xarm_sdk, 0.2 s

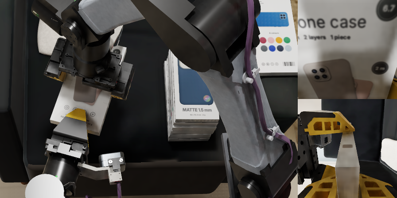R -260 389 221, 36 93 -2, 3 -3 -100, 15. L -240 452 224, -1 -1 -100, 93 -36 0, 88. Camera -276 10 1229, 13 37 -92, 99 -9 10
right.set_servo_cartesian([-260.0, 388.7, 220.6, -91.1, -2.3, -20.8])
right.set_gripper_position(137)
left.set_servo_cartesian([-240.3, 452.4, 223.7, -179.9, 0.7, 68.8])
left.set_gripper_position(801)

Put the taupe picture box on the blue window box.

right.set_servo_cartesian([-258.2, 387.6, 220.6, -91.0, -1.1, -21.3])
right.set_gripper_position(0)
left.set_servo_cartesian([-237.4, 451.5, 224.7, -180.6, 0.6, 68.4])
left.set_gripper_position(734)
